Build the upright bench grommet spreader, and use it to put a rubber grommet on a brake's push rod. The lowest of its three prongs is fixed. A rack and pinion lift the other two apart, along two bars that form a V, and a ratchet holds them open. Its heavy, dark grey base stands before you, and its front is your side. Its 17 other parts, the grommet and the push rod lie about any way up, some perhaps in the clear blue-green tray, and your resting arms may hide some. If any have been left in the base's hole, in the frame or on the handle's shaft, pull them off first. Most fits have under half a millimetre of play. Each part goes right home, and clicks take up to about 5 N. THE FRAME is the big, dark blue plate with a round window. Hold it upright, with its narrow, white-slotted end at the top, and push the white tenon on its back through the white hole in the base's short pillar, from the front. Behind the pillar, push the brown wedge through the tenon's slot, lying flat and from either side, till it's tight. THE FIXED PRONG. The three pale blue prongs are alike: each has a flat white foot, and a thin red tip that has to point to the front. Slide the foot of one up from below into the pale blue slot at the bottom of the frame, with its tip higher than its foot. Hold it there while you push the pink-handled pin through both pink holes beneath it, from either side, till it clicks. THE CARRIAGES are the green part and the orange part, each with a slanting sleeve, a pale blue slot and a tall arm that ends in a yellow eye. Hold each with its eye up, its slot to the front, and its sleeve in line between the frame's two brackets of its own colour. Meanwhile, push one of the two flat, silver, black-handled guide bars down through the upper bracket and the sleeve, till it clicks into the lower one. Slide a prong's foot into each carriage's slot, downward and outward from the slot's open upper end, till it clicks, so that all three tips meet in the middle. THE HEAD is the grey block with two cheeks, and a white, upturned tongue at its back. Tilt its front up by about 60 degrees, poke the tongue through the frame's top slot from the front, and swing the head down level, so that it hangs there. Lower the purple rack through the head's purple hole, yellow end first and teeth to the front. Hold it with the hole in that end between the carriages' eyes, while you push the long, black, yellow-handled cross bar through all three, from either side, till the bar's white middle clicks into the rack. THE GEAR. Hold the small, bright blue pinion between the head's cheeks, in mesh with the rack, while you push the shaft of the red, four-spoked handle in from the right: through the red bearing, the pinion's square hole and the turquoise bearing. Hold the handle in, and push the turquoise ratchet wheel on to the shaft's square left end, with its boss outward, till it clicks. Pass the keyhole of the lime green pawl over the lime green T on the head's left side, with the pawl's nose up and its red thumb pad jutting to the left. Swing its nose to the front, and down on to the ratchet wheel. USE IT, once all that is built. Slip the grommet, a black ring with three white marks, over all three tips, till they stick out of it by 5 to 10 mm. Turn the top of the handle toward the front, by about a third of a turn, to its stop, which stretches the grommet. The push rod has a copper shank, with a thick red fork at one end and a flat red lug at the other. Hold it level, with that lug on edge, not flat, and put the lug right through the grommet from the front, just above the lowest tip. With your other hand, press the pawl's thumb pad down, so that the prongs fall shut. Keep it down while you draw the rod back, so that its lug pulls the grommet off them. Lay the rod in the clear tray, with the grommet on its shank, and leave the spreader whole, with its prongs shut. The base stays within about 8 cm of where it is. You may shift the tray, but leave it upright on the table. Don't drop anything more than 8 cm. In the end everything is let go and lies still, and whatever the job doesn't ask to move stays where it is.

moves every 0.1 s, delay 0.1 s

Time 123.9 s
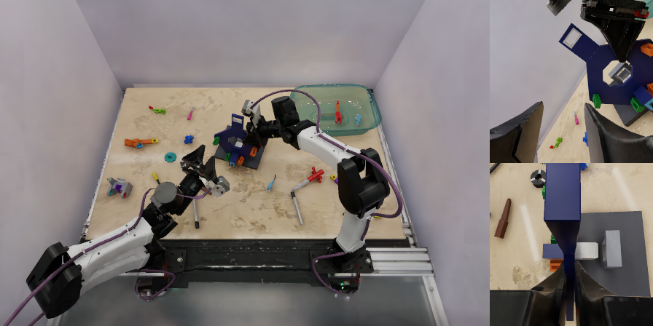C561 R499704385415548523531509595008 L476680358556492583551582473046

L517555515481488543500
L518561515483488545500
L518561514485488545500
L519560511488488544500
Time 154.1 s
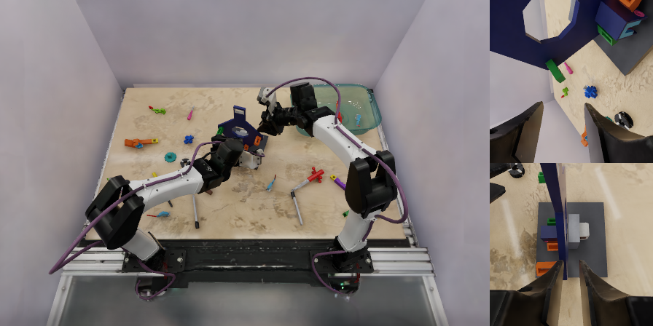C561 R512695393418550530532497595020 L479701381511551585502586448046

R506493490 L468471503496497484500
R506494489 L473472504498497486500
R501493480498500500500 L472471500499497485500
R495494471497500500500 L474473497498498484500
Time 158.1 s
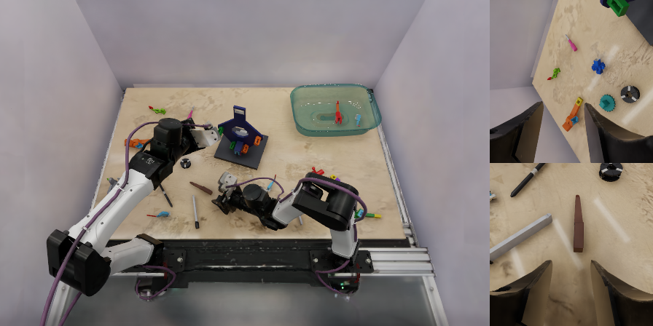C561 R474729344415527545547501588045 L453682378520550584539575446046

R501499504501504501500
R501500504501503501500
R501500503
R501501502
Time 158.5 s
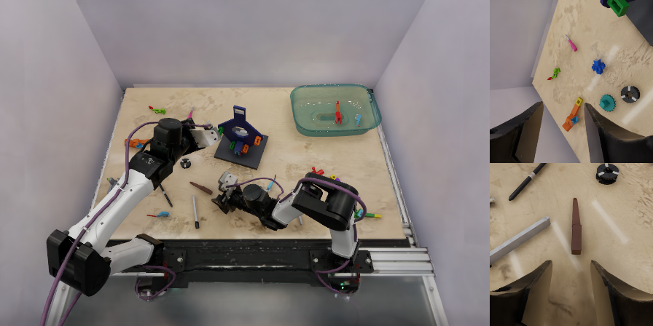C561 R474729345415526547548501587045 L453682378520550584539575446046

hold
hold
hold
R501502499
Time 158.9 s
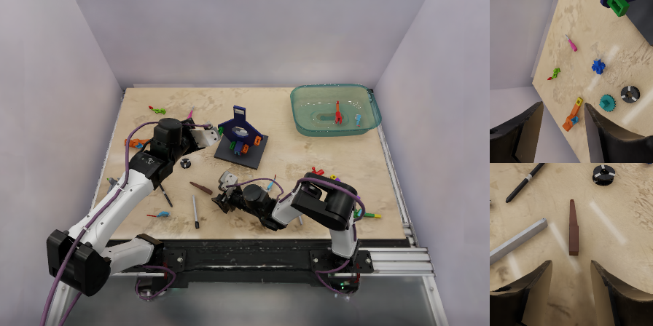C561 R474729345416525548550500587045 L453682378520550584539575446046

R501502499
R501502499
R501502499
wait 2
R496507503
R491512507500501499500
R491511507
R492505508
R494498507
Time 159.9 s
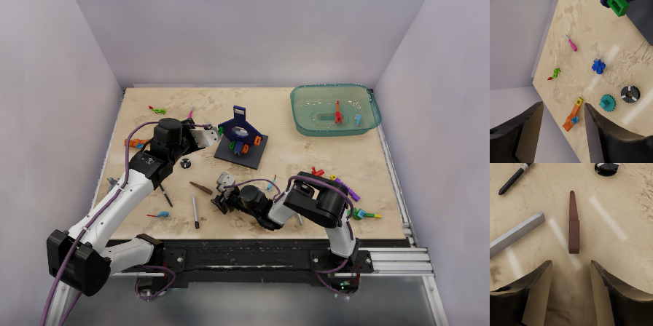C561 R473734346417528548550500587045 L453682378520550584539575446046

R494496508502501502500
R494498509
R495499509501502501494
R494498509501502501494
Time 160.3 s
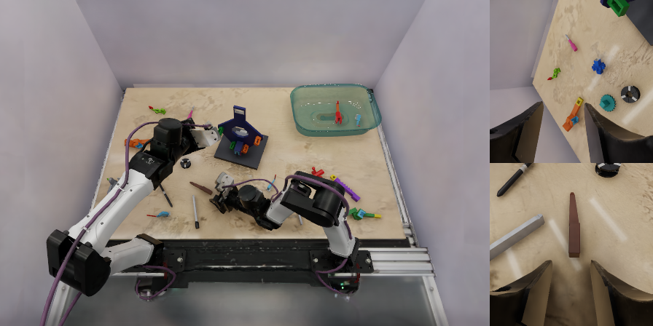C561 R472735347417528548550500587045 L453682378520550584539575446046

R494498510501502501491
R495498510501502501495
R495499510501502501495
R496499510
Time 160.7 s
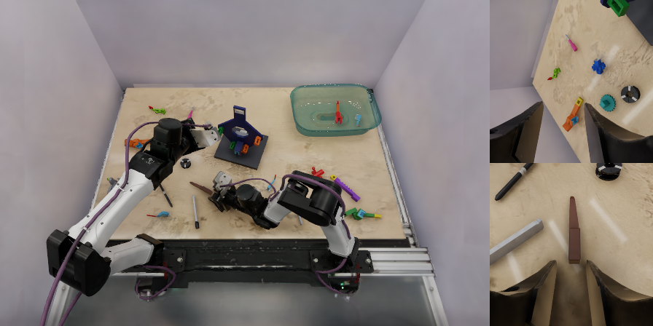C561 R470735348416527548550500587035 L453682378520550584539575446046

R495499510
R495498510
R495497510
R495498511
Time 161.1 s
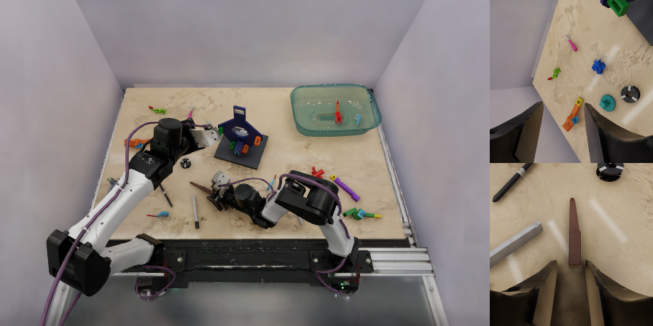C561 R468736348416527548550500587034 L453682378520550584539575446046

R495498510
R496499510
R498499508
R500499508
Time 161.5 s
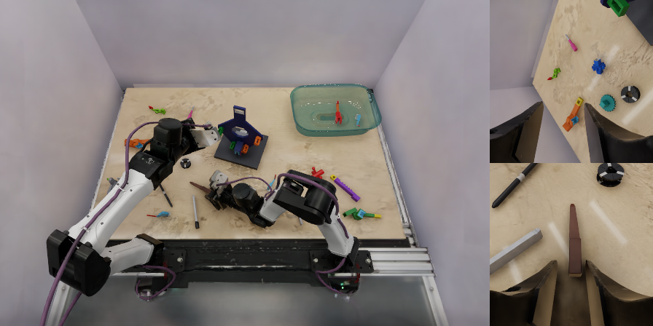C561 R466736349416526548550500587034 L453682378520550584539575446046

R501500507
R501500507
R501500506
R501501504
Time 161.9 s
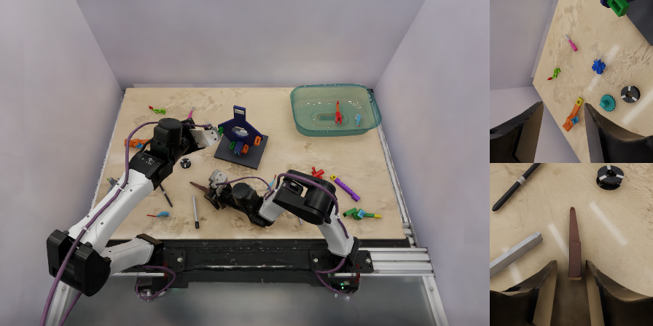C561 R466735350416525548550500587034 L453682378520550584539575446046

R502503503
R503504502
R502503502
R502502501
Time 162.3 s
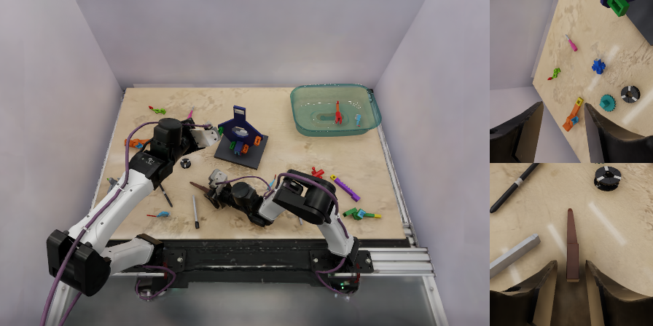C561 R466735351417525549551500586034 L453682378520550584539575446046

hold
hold
hold
hold
R500500499500500500466
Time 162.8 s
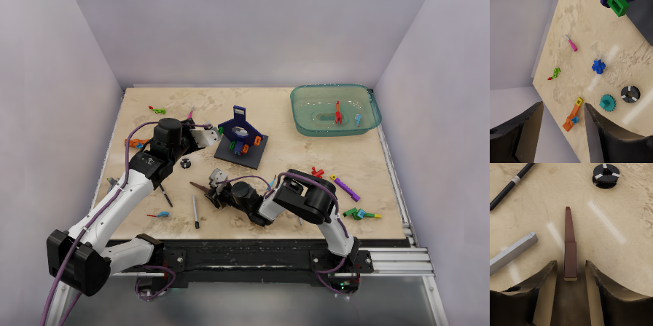C561 R466735351417526549551500586034 L453682378520550584539575446046

R500500499500500500466
R500500499500500500479
R500500499500500500488
R500500499500500500488
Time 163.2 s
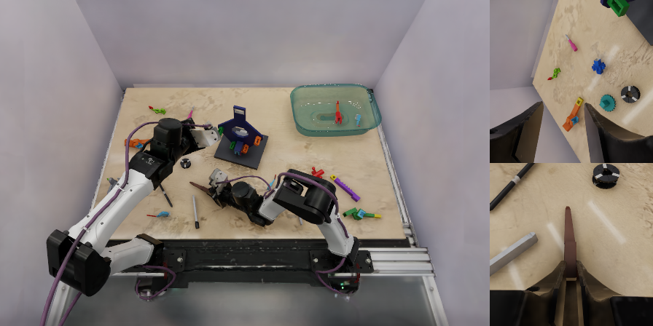C561 R466735351417526549551500586013 L453682378520550584539575446046

R500500499500500500488
R500494499
R500489499
R500484499
R500478499
R500479500
R499479501
R498482501
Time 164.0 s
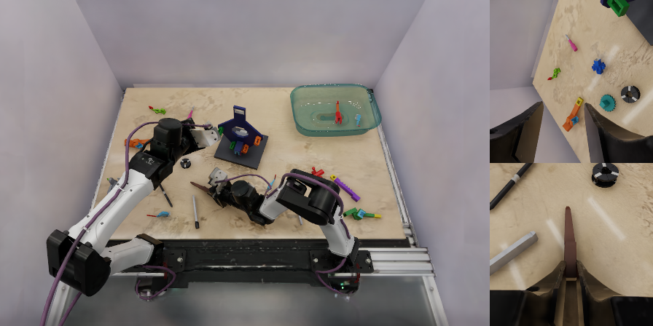C561 R467734351418528549551500586013 L453682378520550584539575446046

R497484500502499502490
R497482500502499503490
R497481501502499504490
R496482501502499504490
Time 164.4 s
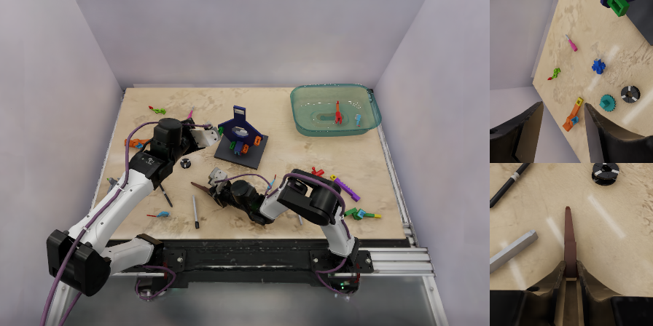C561 R467734351418529549551500586013 L453682378520550584539575446046

R497486500502499503490
R498494500
R499499499
hold
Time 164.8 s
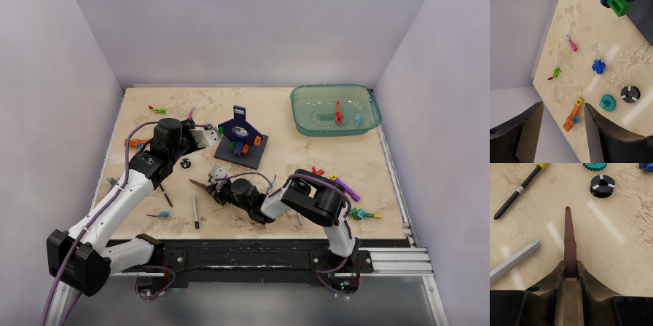C561 R467730351417526549551500586013 L453682378520550584539575446046

hold
R499489500
R499477500
R500466499500500498490
R500459497499501497490
R503468493498501493490
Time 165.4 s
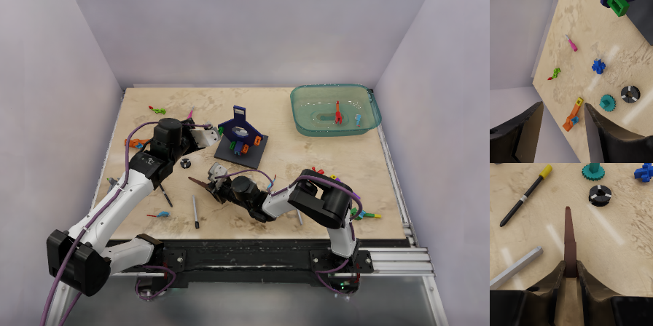C561 R466723351417525550551500586013 L453682378520550584539575446046

R507485488496502487490
R512504483494502481490
R516514481494502478490
R523516485495503476490
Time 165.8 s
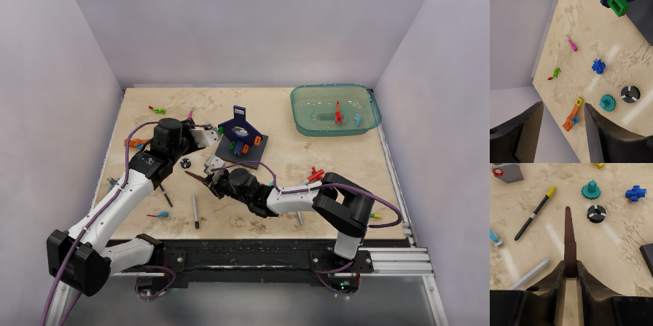C561 R466711349418529550551498586013 L453682378520550584539575446046

R529515489496503475490
R536513495497502475490
R541512498497501474490
R548513504497500474490 L500505501501500498500
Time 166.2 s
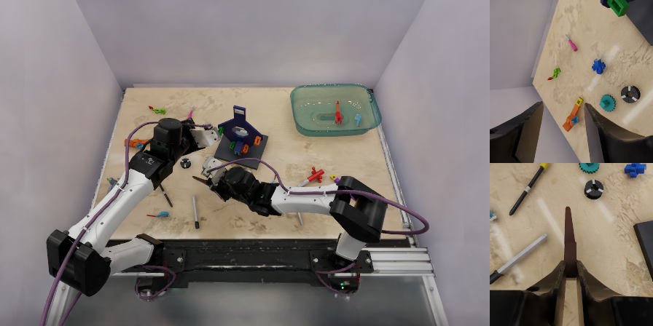C561 R473711346425545549551491586013 L453682378520550584539575446046

R552513510497499474490 L501509502502500496500
R547514512497499478490 L501510502502500495500
R546514510496496479490 L504515503503500493495
R545514506495494481490 L508519504503500490495
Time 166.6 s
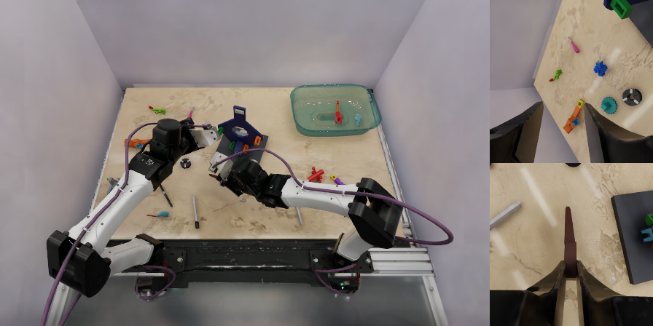C561 R486711350436558550549482585013 L453682379521548585540575448046

R544512505494493482490 L510519505504500489500
R547509507494492484490 L516515507505500487481
R547507505493491486490 L521509509506499486481
R547507504492490487490 L525507511507499485486
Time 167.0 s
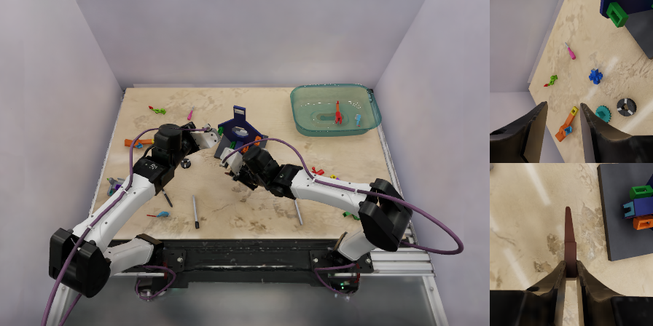C561 R499712354443568546543478587013 L454685380524543587546574451031

R548507502491489489490 L534507512506498483483
R547506500490488491490 L540508511505498482484
R544506497489488493490 L540505511505496483489
R539505494489488496490 L540502510505495482495
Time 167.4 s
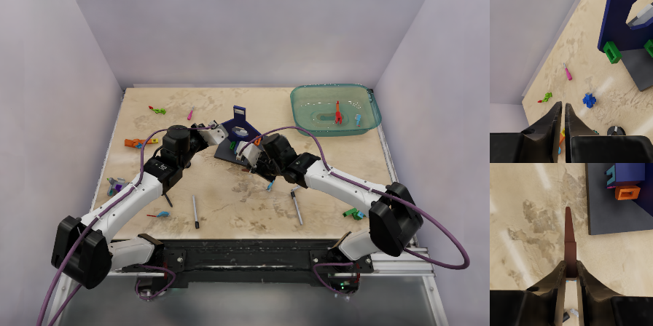C561 R513712359446575539537479591013 L464685384530534589555570455005

R534503492490488499490 L541498510505493481500
R531503491490489500490 L542494511505493480500
R529501491491490503490 L545490510506492478500
R526500492491490505490 L545485509506492477500
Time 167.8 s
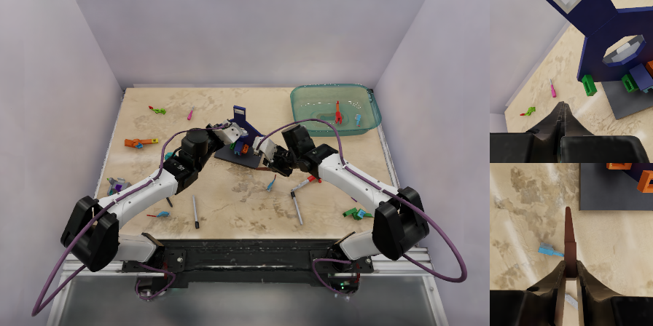C561 R525711361445577532531483594013 L478687386533528590565563457000

R524499492491490506490 L545484507506492477500
R526495496492490511490 L542487511505493479500
R527492500494490516490 L539490516504493481500
R524490509496491521490 L525495514503494486500
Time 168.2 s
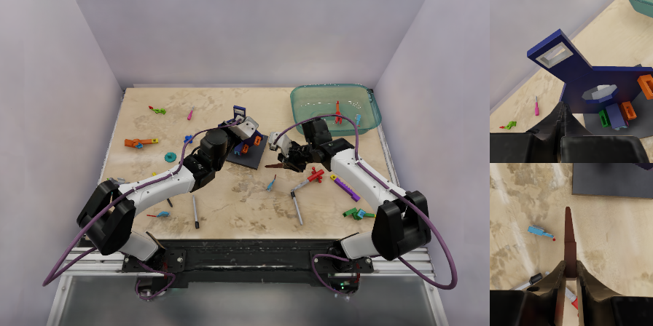C561 R535709364439574528528488595013 L492684388533518593576553462000

R517490514498492524490 L513497509502495490500
R505494520498491525490 L504498502502497493500
R498500524498492524490 L503497500502498494500
R493504529499493523490 L503498500501498496500
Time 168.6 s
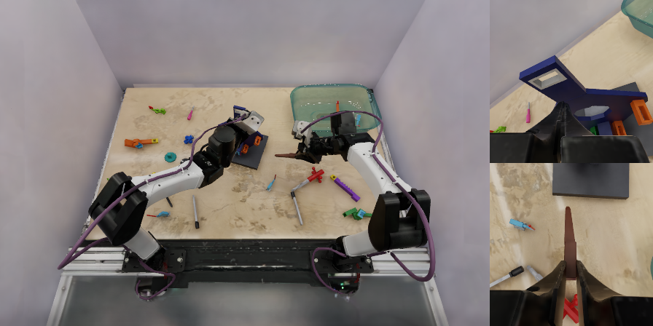C561 R544705372426560529529490595013 L496683391531514594581548466000

R491504532501494522490 L503501499500498497500
R489505531501494520490 L503502499
R489507530501495519490 L503503499
R487511527499495517490 L502503500
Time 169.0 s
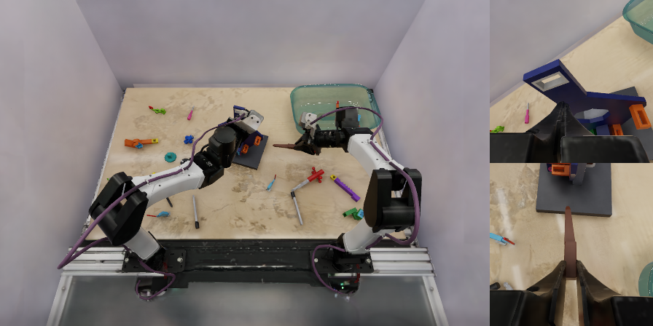C561 R544707382416547529528491596013 L496682391530513594583545467000

R487513525498496516490
R485516524497496515490
R483518523496496515490
R477520519496495513490
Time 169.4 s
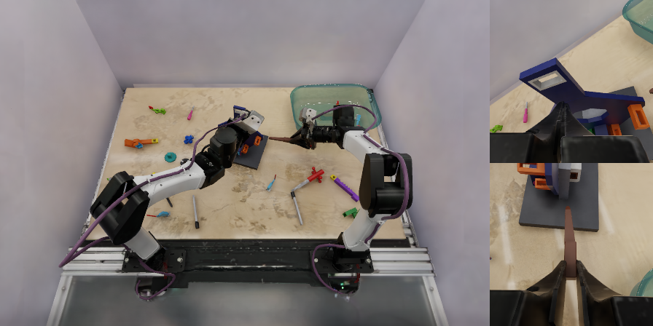C561 R541710391411536528527491596013 L497683391530513595583545468000

R473521514496495511490
R474517508496495509490
R473514503496495507490
R476514500495496506490
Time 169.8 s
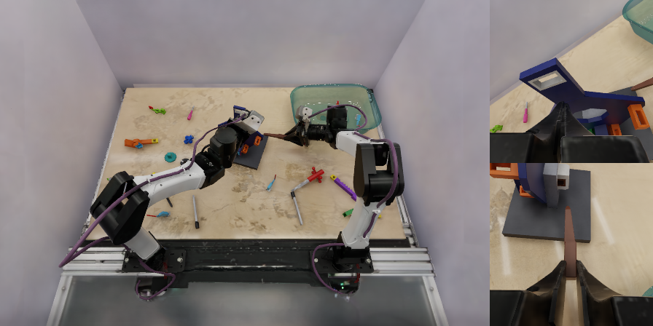C561 R537715397409530528526492596013 L497683391530513595583545468000

R478515498494497505490
R481518496493497504490
R484519494492497503490
R487520493491498502490
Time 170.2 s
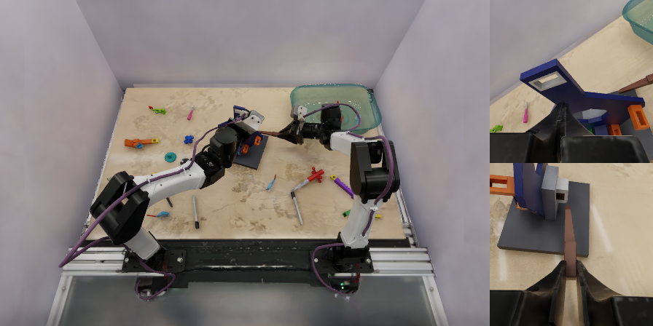C561 R532714399407526527525490596013 L497683391530513595583545468000

R489521493491498502490
R489521493491498502490
R490522493491498501490
R490523493491499501490
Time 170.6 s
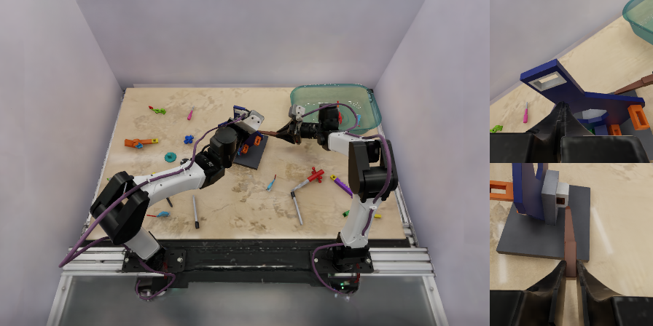C561 R530715400407525526525490596013 L497683391530513595583545468000

R489523493491499501490
R489523493491499501490
R491524493491499500490
R494524492491499500490
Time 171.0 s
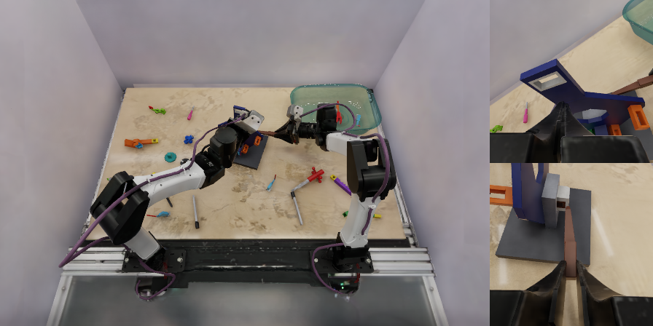C561 R528715400406524526524490597013 L497683391530513595583545468000

R496523492491499500490
R496522492491499500490
R496522492491499500490
R496520492491499500490
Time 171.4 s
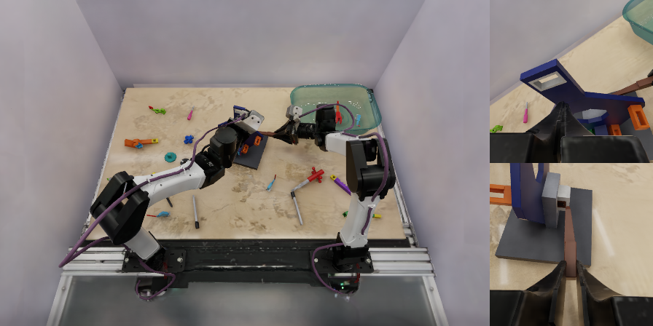C561 R528716400406524525524491597013 L497683391530513595583545468000

R497514493494499500490
R498507494496500500490
R500503496
R500502497
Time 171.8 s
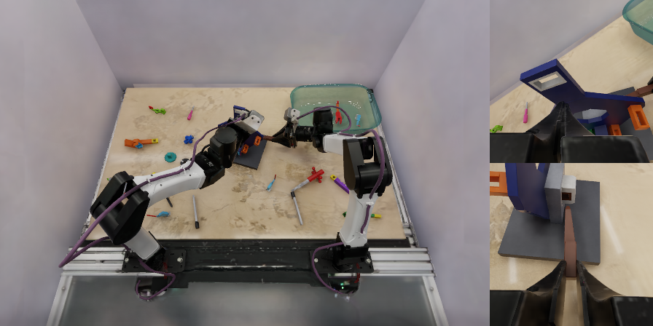C561 R527720398406525524524497597013 L497683391530513595583545468000

hold
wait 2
R498499500 L501501503
R496499500 L503500506
R496499501 L503500507
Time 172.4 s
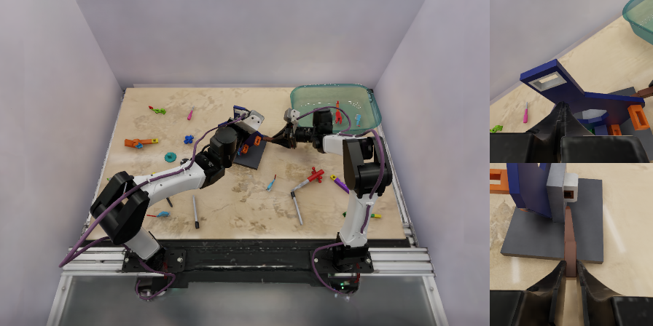C561 R527721398406526523524498597013 L497683392530513595583545468000

R496498502 L500501507
R496498503 L497502507
R495498504501500499490 L497502508
R494498504 L497501510
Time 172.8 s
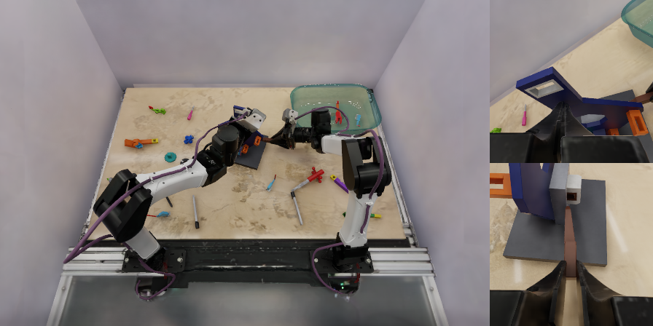C561 R525721397406526523523499597013 L498683393530513594583545467000

R493497505 L497501510
R494497506 L496501510
R495496507 L495501508
R495496507 L494501507
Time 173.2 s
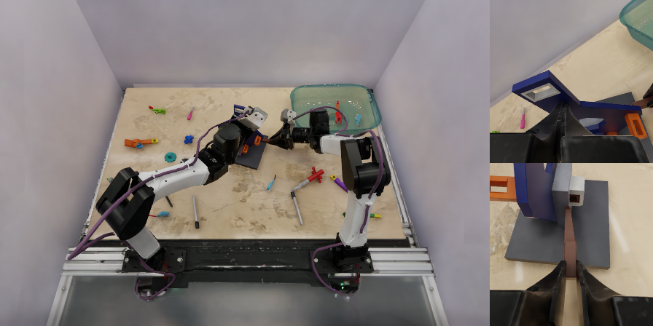C561 R524721397406527522523500597013 L499683394531513594583545467000

R495496507 L494501506
R495496507 L494501505
R495496507 L494501505
R495496507503500499490 L493501505
R496496507503500499490 L494501505
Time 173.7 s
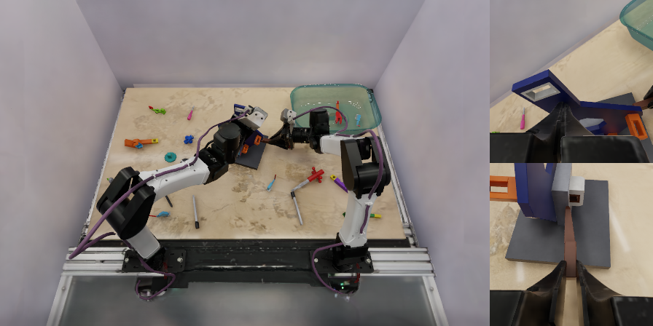C561 R524721397406527522523501597013 L499683395531513594583545467000

R496496507503500499490 L496501503
R496497507504500499490
R496497507505500499490
R496497507505500499490
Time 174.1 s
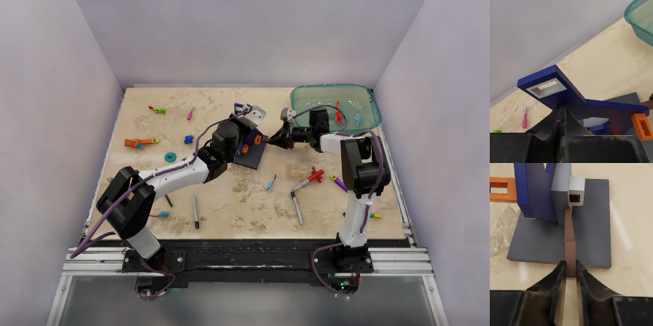C561 R524721397406527521523503597013 L498683396530513595583545467000

R496497507505500499490
R496497507505500500490
R498497506504500500490
R501497506504500500490
